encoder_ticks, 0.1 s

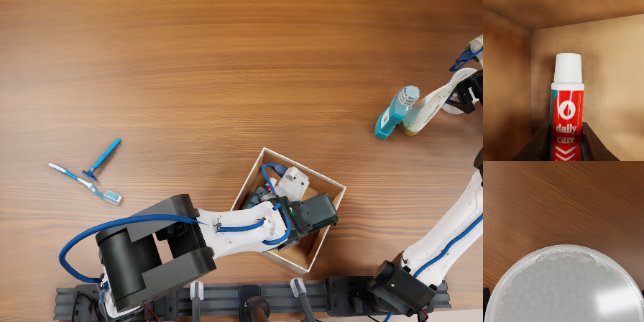R joints -35 136 113 -57 -21 -65, 437 -498 62, 35 20 -92, 49 -87 0, 101. L joints -70 110 59 -33 -31 -33, 197 -28 26, 51 10 -86, -44 -83 -36, 21. Camera 3 22 890, 31 -1 -95, -3 -100 0
1646,3591,3334,1398,1809,1306,101,1251,3301,2719,1670,1692,1674,21

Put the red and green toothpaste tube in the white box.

1642,3578,3323,1402,1806,1308,60,1250,3294,2725,1663,1694,1673,32
